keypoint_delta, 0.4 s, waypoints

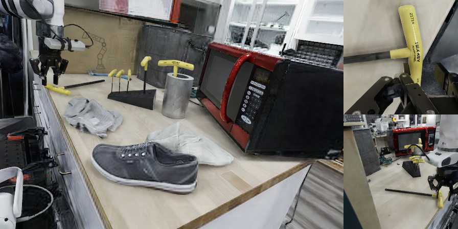R -441 271 811, -3 100 -3, -51 -4 -86, 42. Camera 306, 6 37 93, 99 -17 0

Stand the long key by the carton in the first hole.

R501518505500499497504501507
